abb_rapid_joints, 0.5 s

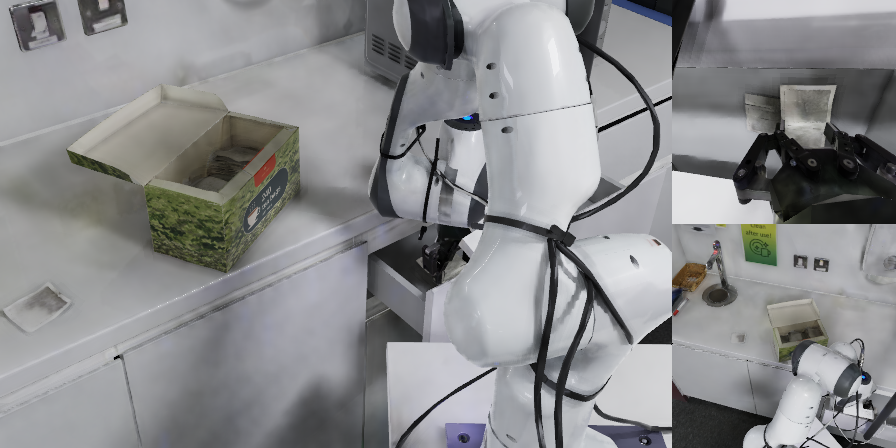R joints -70 31 -10 -138 27 176 -53, 505 36 -165, 14 -4 -99, -61 78 -12, 67. Camera -651 217 784, 81 2 -59, 3 -100 0
MoveAbsJ [-69.6,31.5,-10.0,-137.8,26.6,176.0,-52.9], vmax, fine, tool0;
g_MoveTo 67.1;

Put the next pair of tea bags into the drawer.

MoveAbsJ [-69.5,31.4,-10.0,-137.9,26.7,176.1,-52.9], vmax, fine, tool0;
g_MoveTo 33.6;
